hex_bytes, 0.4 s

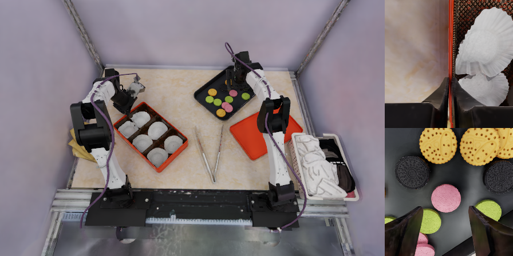R 241 880 726, -4 87 50, 100 0 8, 60. L -304 868 560, 22 94 25, 74 0 -68, 3. Camera 932, 1 88 48, 100 -1 0

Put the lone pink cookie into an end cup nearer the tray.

7F27F882C80A8077F94BC9A090488477980C9A4FFF
